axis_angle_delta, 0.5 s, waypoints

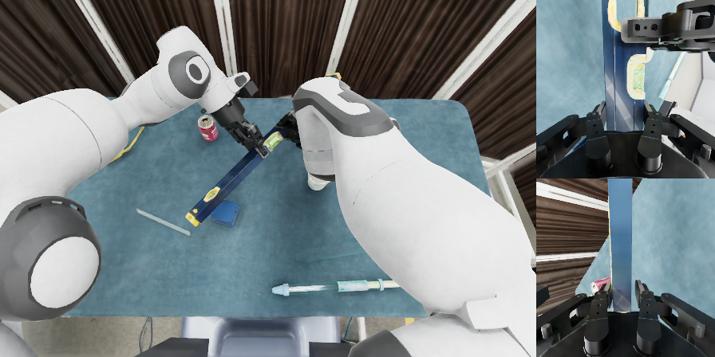R 649 -63 162, 45 55 -71, -45 -54 -71, 30. L 589 11 159, -45 -54 -71, -45 -55 70, 45. Camera 251 -23 853, 35 0 -94, 3 -100 1

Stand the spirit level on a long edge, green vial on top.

right position: 0.2 0.1 0.0; rotation: 0.90 -0.41 0.15 0.2; gripper: 0.0
left position: 0.0 0.0 -0.1; rotation: -0.46 -0.40 0.79 0.3; gripper: 7.4
